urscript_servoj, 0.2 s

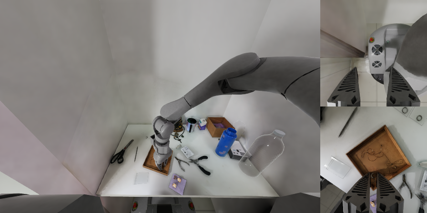R joints 33 -10 -131 -106 158 -27 -43, 199 13 17, 0 0 -100, 60 -80 0, 21. L joints 119 -1 0 -107 0 48 1, -53 224 -292, 18 0 -98, 0 -100 0, 119. Base. Camera -114 23 631, 87 0 -50, 0 -100 0
servoj([0.5789, -0.1660, -2.2848, -1.8464, 2.7566, -0.4730, -0.7572]) # right
rq_move(209) # right
servoj([2.0699, -0.0113, 0.0076, -1.8616, 0.0050, 0.8332, 0.0108]) # left
rq_move(2) # left
set_base([0.000, 0.000, 0.0000])

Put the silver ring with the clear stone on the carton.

servoj([0.5798, -0.1653, -2.2848, -1.8453, 2.7589, -0.4764, -0.7594]) # right
rq_move(218) # right
